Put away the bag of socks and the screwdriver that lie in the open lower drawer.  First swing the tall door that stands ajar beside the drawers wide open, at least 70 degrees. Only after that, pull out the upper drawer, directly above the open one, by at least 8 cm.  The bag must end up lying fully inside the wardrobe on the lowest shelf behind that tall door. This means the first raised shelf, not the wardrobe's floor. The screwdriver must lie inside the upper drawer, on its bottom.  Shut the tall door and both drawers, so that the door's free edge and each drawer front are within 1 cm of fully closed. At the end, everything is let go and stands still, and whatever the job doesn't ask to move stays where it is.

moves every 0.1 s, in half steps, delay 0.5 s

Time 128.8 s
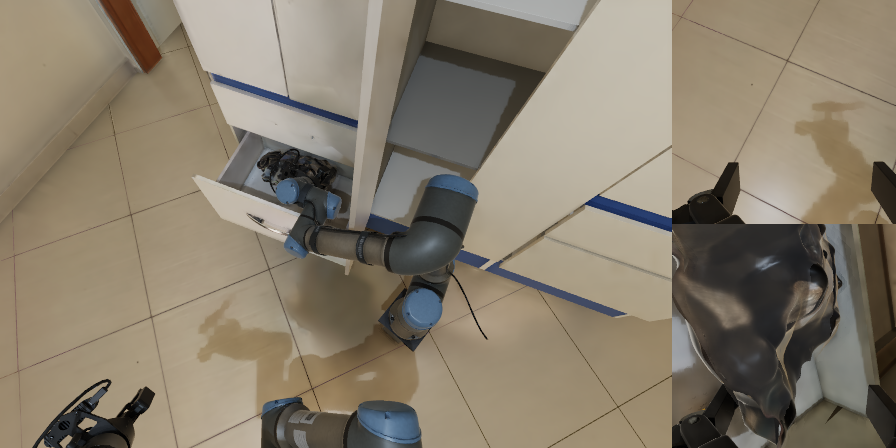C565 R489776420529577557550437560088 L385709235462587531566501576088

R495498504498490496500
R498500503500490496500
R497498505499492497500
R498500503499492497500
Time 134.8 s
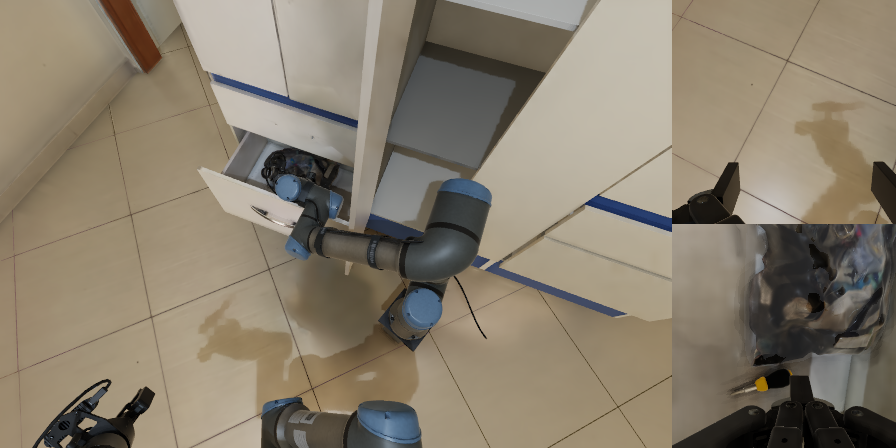C565 R480771409516587547527451583001 L385709235462587531566501576088

R496494491496500502500
R497494493496500502500
R497494493
R497494493496500502500
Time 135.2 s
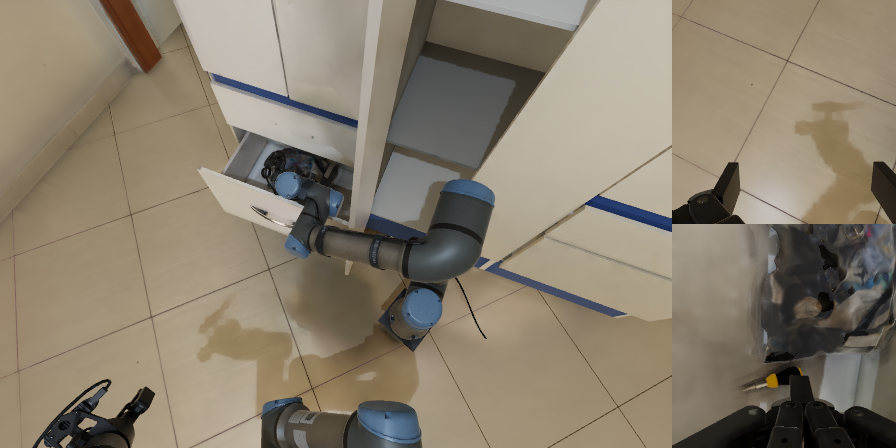C565 R479770406515589543528455585001 L385709235462587531566501576088

R497494493
R494494494496500502500
R496494495
R496494495
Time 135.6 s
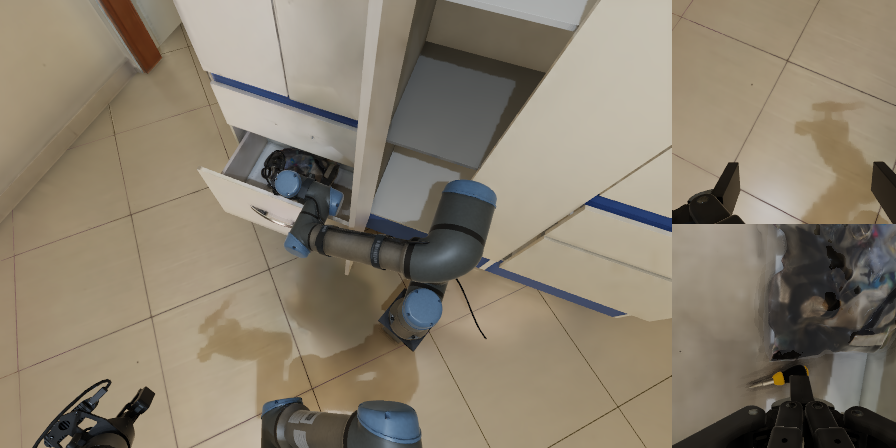C565 R479770405513590541528457586001 L385709235462587531566501576088

R499494495497500501500
R497496493
R496496495496500502500
R496496495
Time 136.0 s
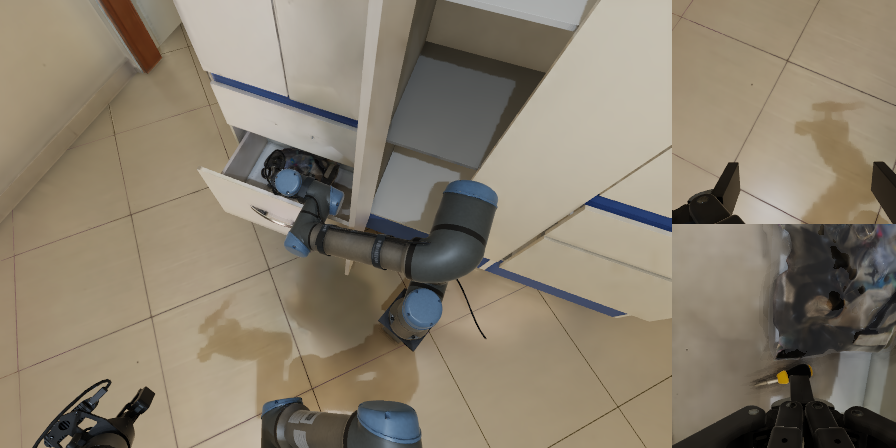C565 R479769404513591539528459587001 L385709235462587531566501576088

R496494495496500502500
R496494495
R496494495
R498496496
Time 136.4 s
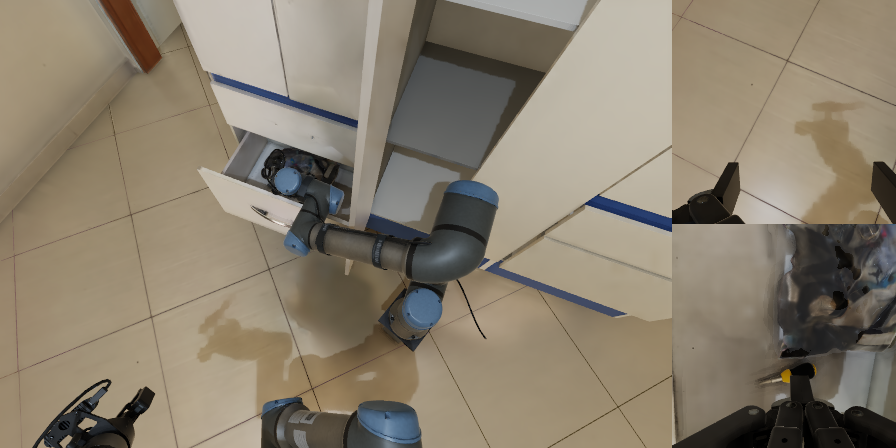C565 R478769403513592538528460587001 L385709235462587531566501576088

R498496499
hold
hold
R493498489
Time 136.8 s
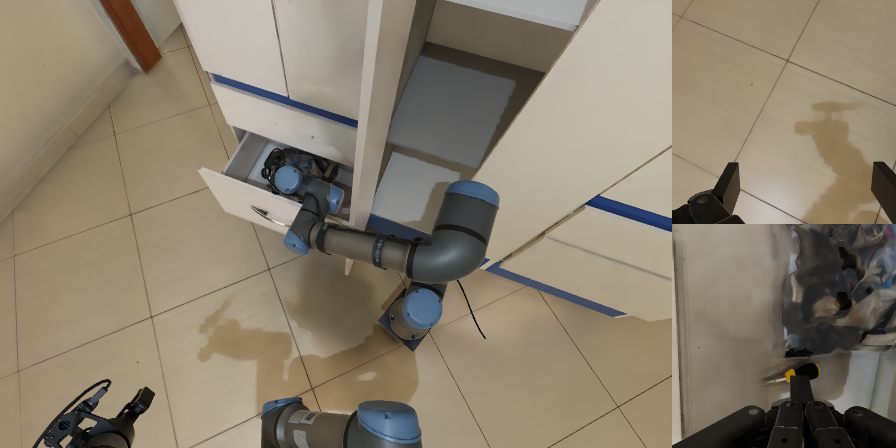C565 R478768402512593536529462588001 L385709235462587531566501576088

R490498478
R487500471
R490502473
R491502476
R493500477
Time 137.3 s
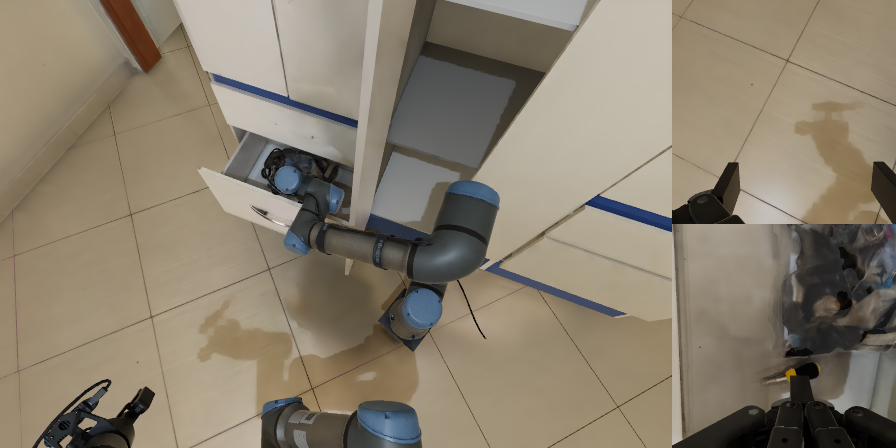C565 R478768402512592536529462588001 L385709235462587531566501576088

R493500480
R494500483
R497502486
R497502486
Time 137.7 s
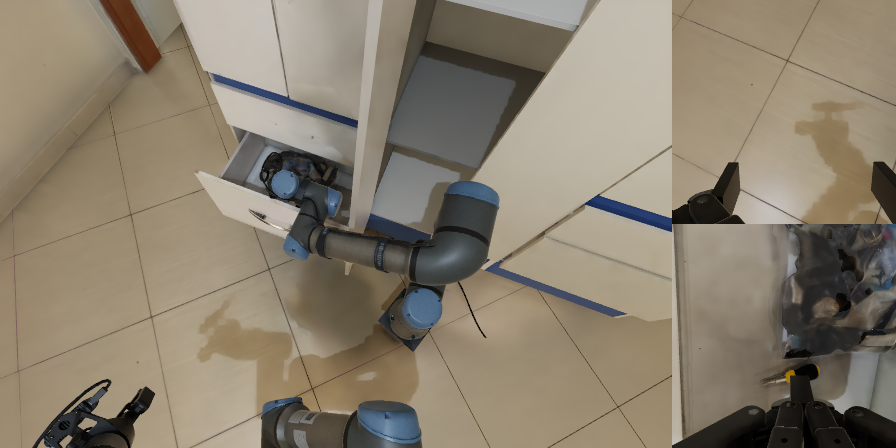C565 R476768397512593536529462588001 L385709235462587531566501576088

R497502486
R497502486
R497502489
R497502489
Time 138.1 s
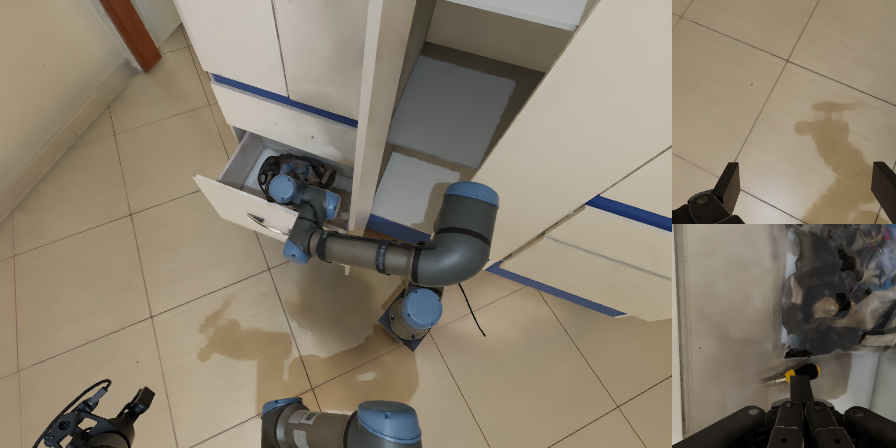C565 R474768394512593536529462588001 L385709235462587531566501576088

R497502489
R497502489
R498502492
R500502493
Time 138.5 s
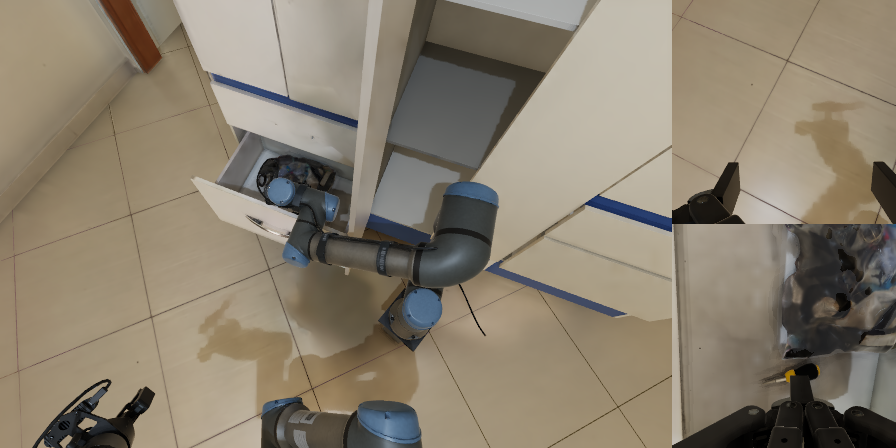C565 R474768392512593536529462588001 L385709235462587531566501576088

R499502495
R500502496
R499502495
R499500495
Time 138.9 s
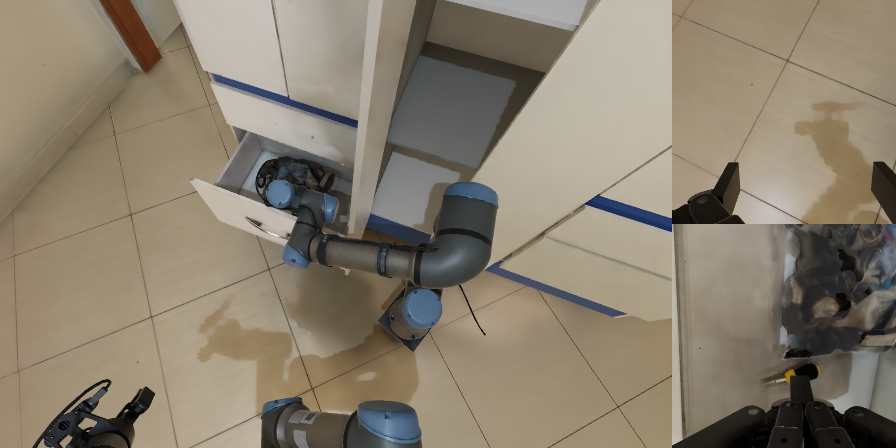C565 R473768390512593536529462588001 L385709235462587531566501576088

R500500493
R500500493
R499502495
R497502493
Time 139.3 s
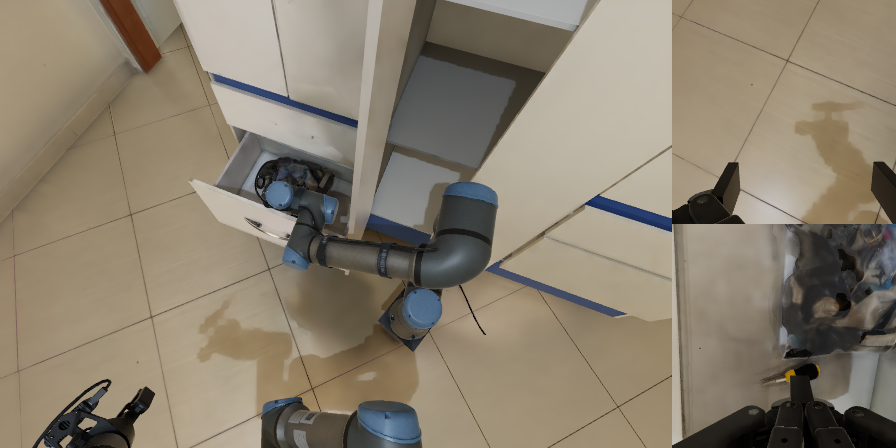C565 R473768390512593536529462588001 L385709235462587531566501576088

R499502495
R498502492
R500502493
R499502495
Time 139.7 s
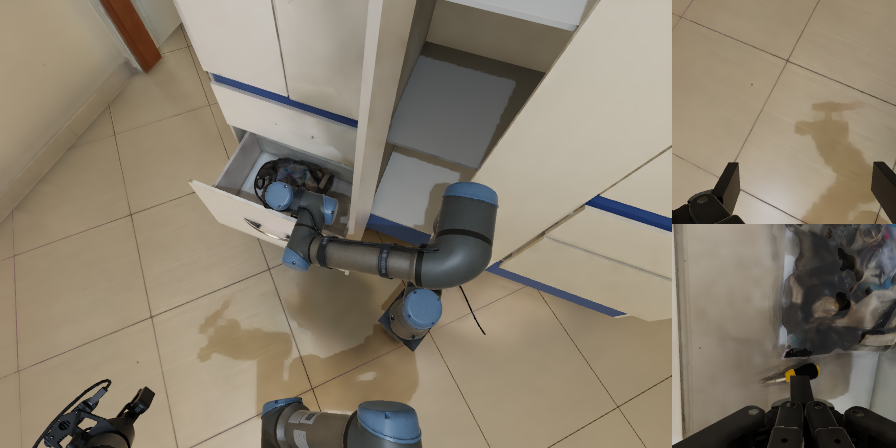C565 R472768389512592536529462588001 L385709235462587531566501576088

hold
hold
hold
R507504509500510500500
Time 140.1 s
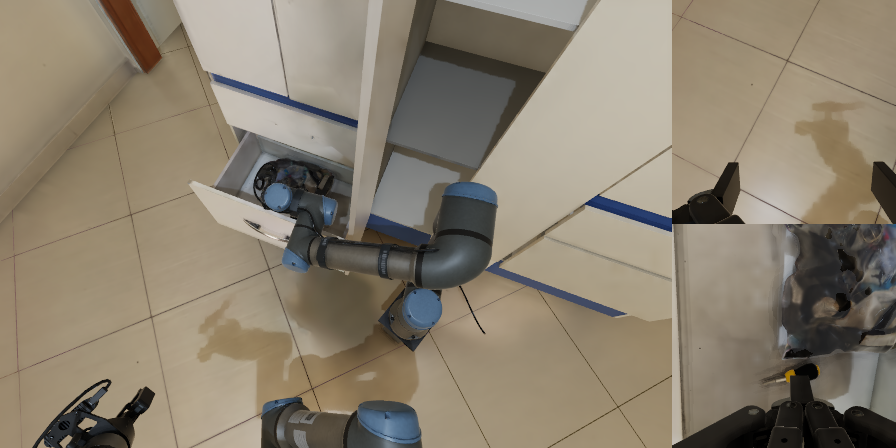C565 R472768388512592536529462588001 L385709235462587531566501576088

R512506519501522503500
R518508529502530504500
R513512524502536504500
R512516519503540502500
R508520510505544503500
R509524505505544503500
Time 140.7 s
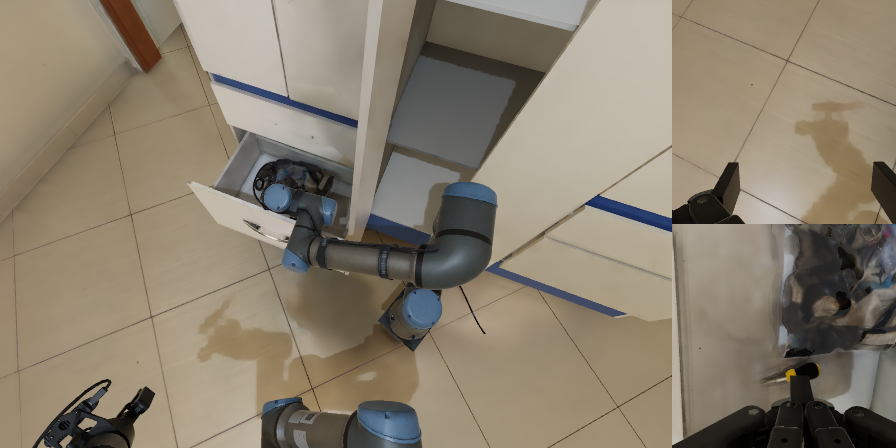C565 R473768389513593536534462586001 L385709235462587531566501576088

R505524503506544506500
R505524503504546505500
R504524500504546505500
R504526500505546503500
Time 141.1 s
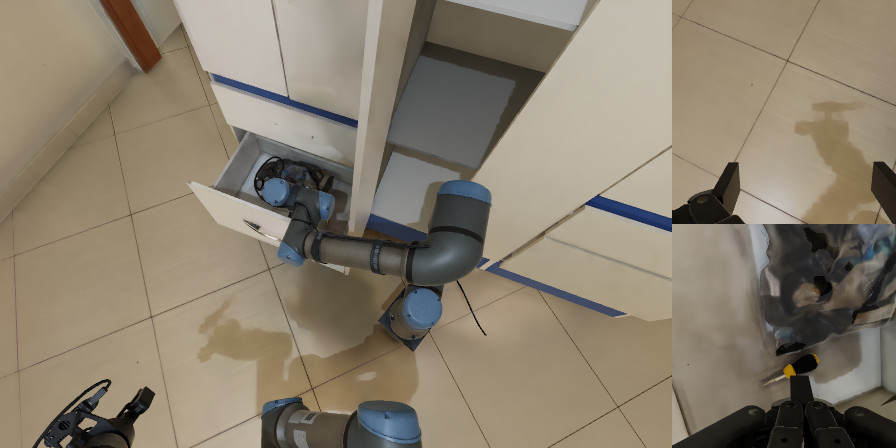C565 R475771392520592533554461575001 L385709235462587531566501576088

R504526500505544503500
R506524501505542503500
R503516502502528504500
R503514502502526504500
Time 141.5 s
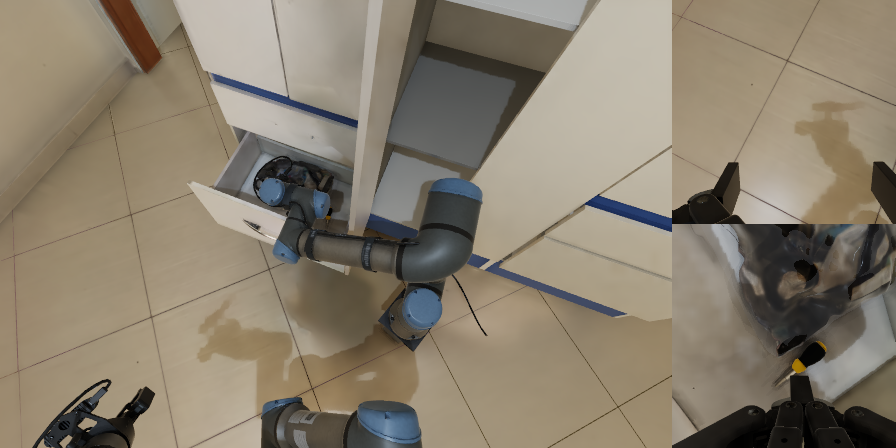C565 R476775392526592530574461555001 L385709235462587531566501576088

R503514502502526504500
R504516500503530502500
R504516500503526502500
R502514501503524502500
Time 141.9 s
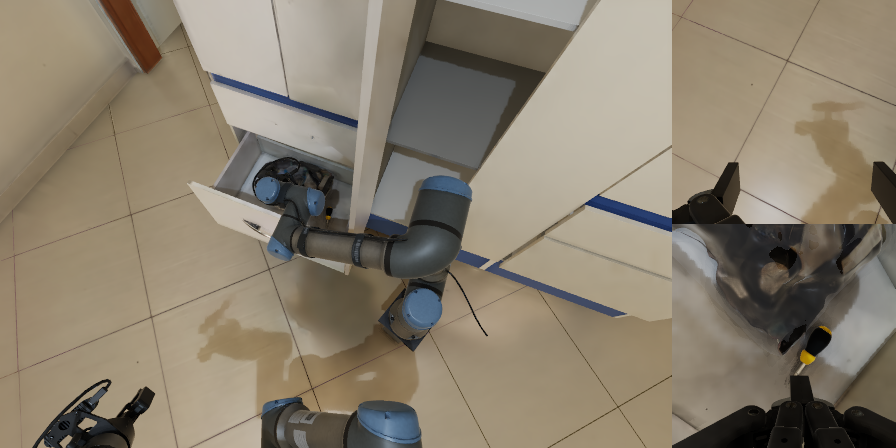C565 R477779392531592525586462534001 L385709235462587531566501576088

R503514502503524502500
R502512501502522501500
R503510502502520501500
R502510501501518503500
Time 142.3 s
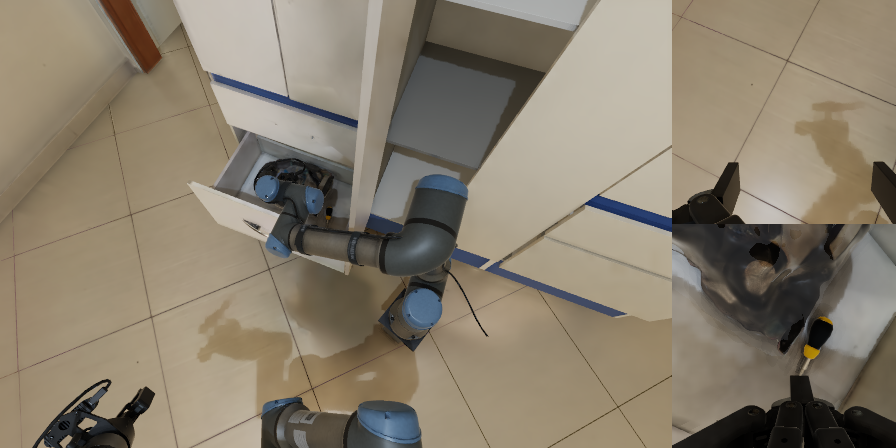C565 R477781392533592522591463519001 L385709235462587531566501576088

R502508501501516503500
R502508501501514503500
R501508503502512501500
R502508501502512501500
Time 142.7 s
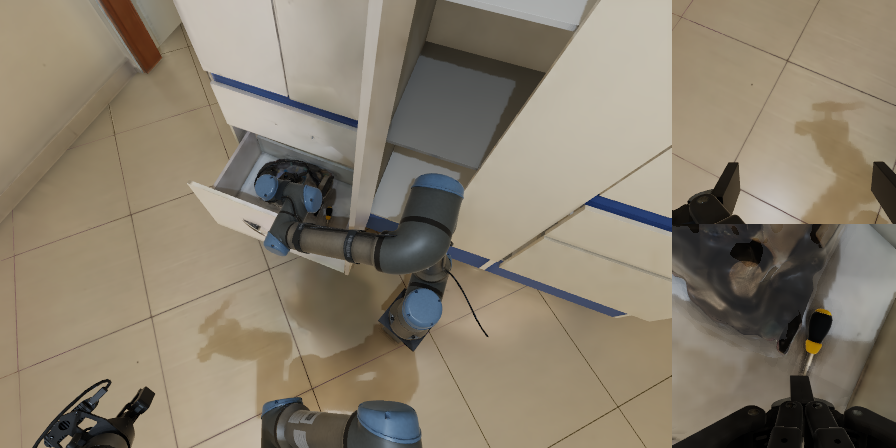C565 R478784392535592518593464506001 L385709235462587531566501576088

R502506501500510500500
R502504501500510500500
R502506501502510501500
R502508501502510501500
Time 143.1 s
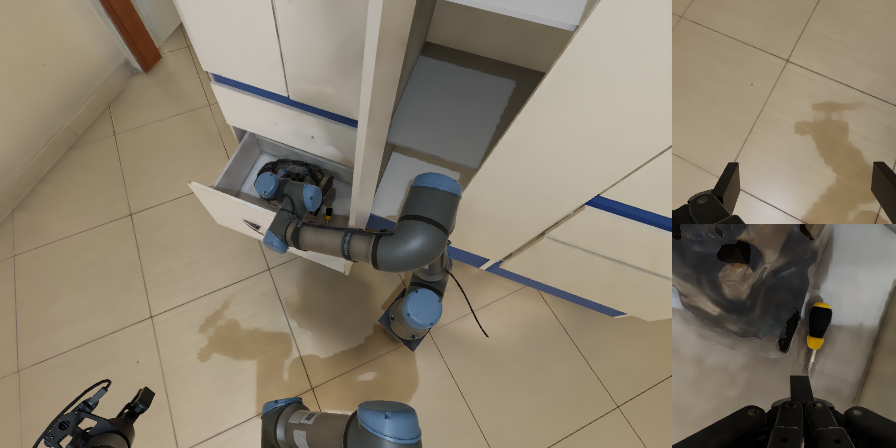C565 R478785392535592516594465497001 L385709235462587531566501576088

R502508501502510501500
R502506501500510500500
R502506501502510501500
R501506503502510501500
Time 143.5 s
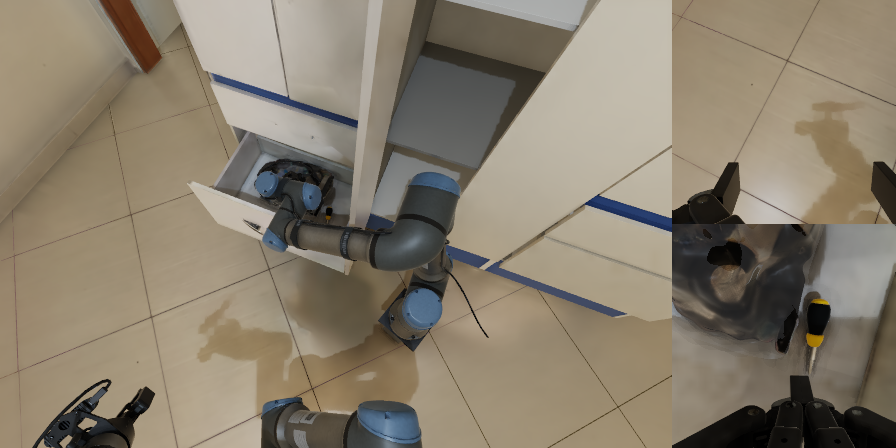C565 R478786392536592514593465491001 L385709235462587531566501576088

R502506501502510501500
R502506501500510500500
R502504501500506500500
hold
